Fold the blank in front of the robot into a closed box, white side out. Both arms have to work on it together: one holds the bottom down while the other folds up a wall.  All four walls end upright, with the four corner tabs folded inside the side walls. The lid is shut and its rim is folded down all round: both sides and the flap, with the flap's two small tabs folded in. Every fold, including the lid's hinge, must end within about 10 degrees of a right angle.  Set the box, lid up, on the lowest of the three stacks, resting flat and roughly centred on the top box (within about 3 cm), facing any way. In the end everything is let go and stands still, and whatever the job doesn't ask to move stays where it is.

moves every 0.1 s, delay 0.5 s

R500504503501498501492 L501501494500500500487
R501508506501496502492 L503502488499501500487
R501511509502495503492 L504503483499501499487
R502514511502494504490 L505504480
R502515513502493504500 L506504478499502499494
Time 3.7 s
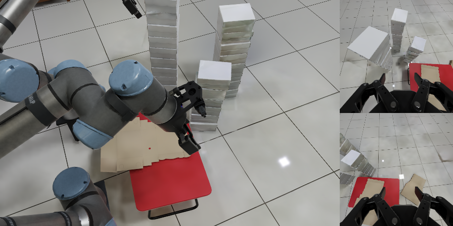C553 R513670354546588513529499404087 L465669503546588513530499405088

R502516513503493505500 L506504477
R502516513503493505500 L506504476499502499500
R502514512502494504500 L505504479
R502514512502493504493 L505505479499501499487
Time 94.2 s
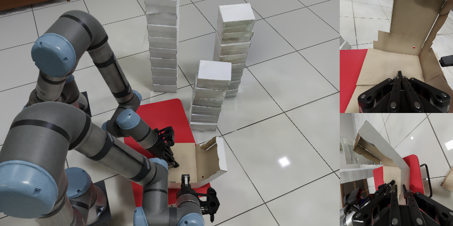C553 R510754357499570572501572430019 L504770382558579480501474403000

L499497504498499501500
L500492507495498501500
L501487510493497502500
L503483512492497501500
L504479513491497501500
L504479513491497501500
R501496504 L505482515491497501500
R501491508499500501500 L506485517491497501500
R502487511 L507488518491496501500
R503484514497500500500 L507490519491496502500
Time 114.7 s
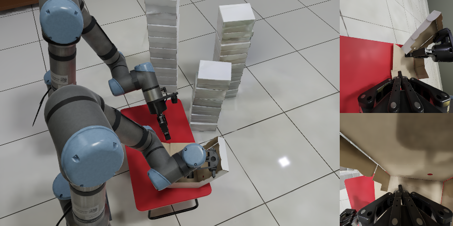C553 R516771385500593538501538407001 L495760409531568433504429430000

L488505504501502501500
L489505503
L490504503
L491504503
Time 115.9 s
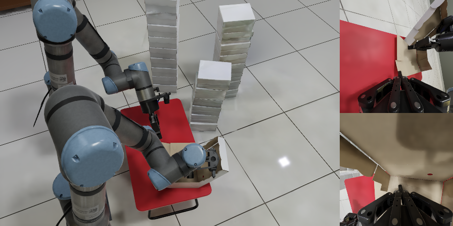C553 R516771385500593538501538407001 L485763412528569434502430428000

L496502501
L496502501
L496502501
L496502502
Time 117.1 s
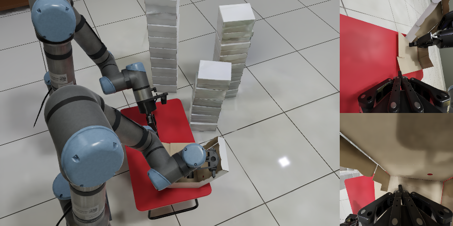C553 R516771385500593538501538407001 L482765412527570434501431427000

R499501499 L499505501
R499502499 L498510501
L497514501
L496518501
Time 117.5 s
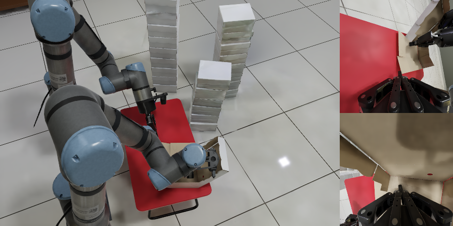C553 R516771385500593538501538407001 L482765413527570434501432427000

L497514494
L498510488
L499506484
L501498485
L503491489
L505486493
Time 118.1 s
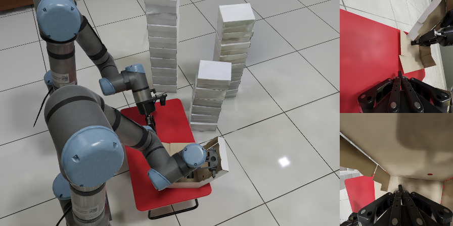C553 R516771385500593538501538407001 L481768413527571434501432427000

L507482494
L508480493
L508479492
L506483493
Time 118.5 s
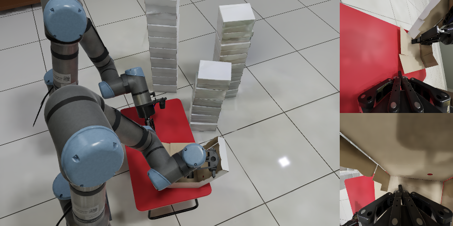C553 R516771385500593538501538407001 L481769410527571434501432427000

L506483491
L506484490
L507483487
L505486489
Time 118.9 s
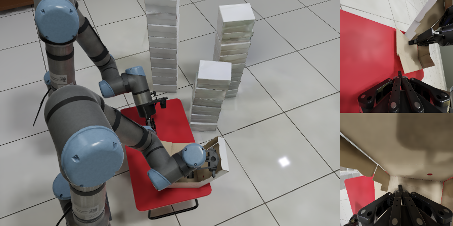C553 R516771386500593538501538407001 L482766408527571434501432427000

L507487488
L507488487
L509488486
L509489486
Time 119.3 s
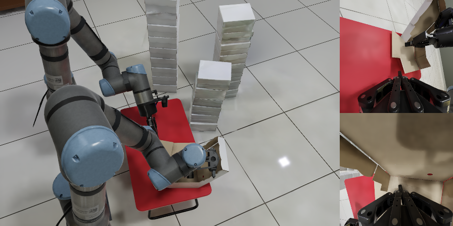C553 R516771386500593538501538407001 L483761406527571434501432427000

L510490487
L510491488
L511493489
L510494490
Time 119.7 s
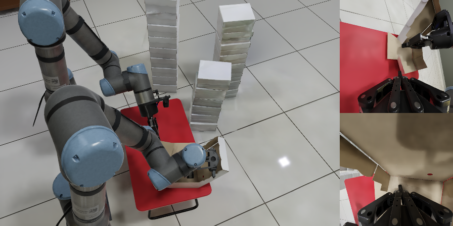C553 R516771386500593538501538407001 L485758403527571434501432427000

L510495491
L509496492
L508496493
L508497494
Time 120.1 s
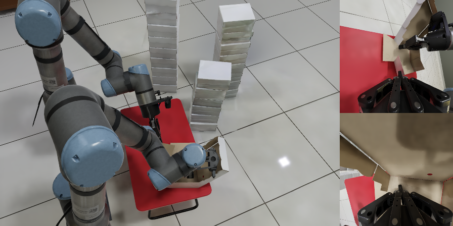C553 R516771386500593538501538407001 L487756400527571434501432427000

L507497495
L506498496
L504498495
L503499495
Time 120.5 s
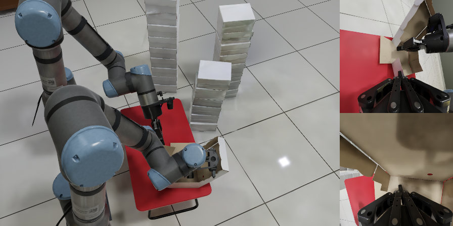C553 R516771386500593538501538407001 L489755398527571434501432427000

L502499495
L502500495
L501500495
L501500496
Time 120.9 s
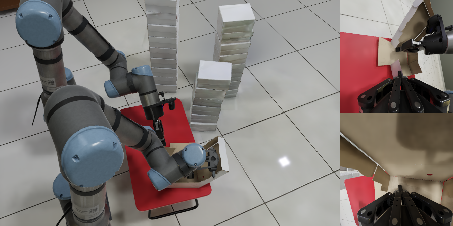C553 R516771386500593538501538407001 L491754397527571434501432427000

L501499498
hold
L501499501
L501498502
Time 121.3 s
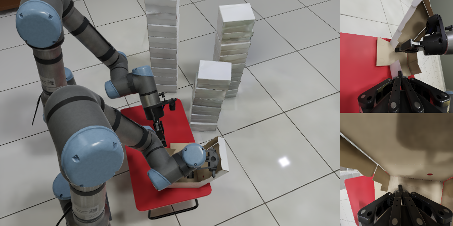C553 R516771386500593538501538407001 L491754396527571434501432427000

L500498503
L500498504
L500498504
R499502499 L500498504
L500498504
L500499503
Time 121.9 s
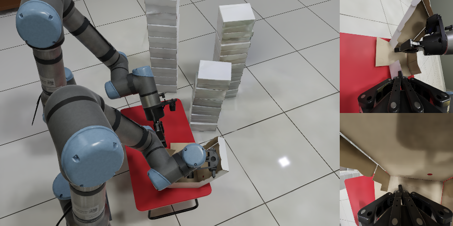C553 R516771386500593538501538407001 L491754396527571434501432427000

L500499502
hold
hold
hold
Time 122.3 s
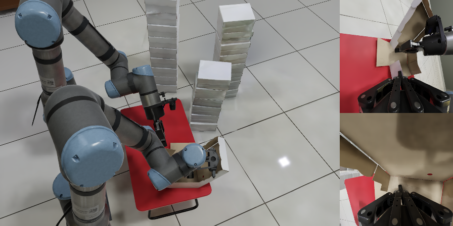C553 R516771386500593538501538407001 L491753396527571435501432427000

hold
hold
hold
hold
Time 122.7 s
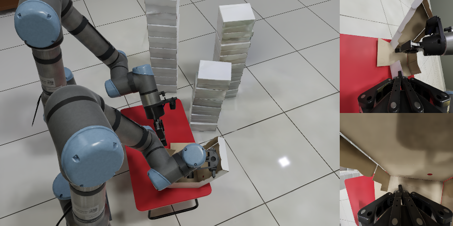C553 R516771386500593538501538407001 L491753397527571434501432427000

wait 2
R499502499
hold
L503502505500500500514
L507503509500500500505
L510504514500500500505
L513505517500500500505
L514505519
L515505519
L515505519
L516507518501500500505
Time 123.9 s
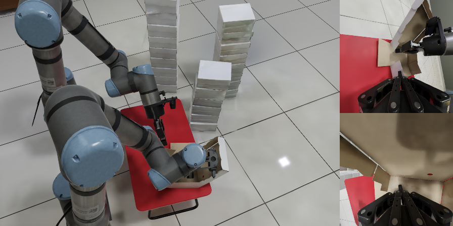C553 R516771386500593538501538407001 L492753398527571434501432427004

L516509516501500500505
L517511515501500500505
L517513514500500500505
L517514514
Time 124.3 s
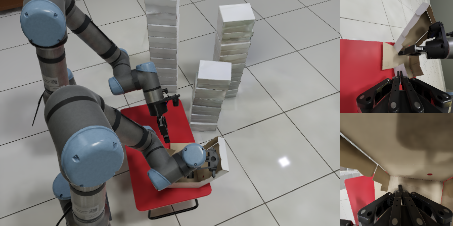C553 R516771386500593538501538407001 L495754402527571434501432427005

L517514514
L517513513
L517514510501500500500
L517516507
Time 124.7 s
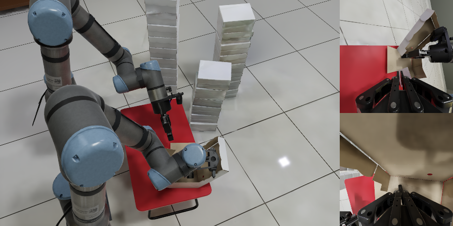C553 R516771386500593538501538407001 L498756406527571435501432427009

L516517505
L516519504
L515519501501500500509
L514519500501500500509
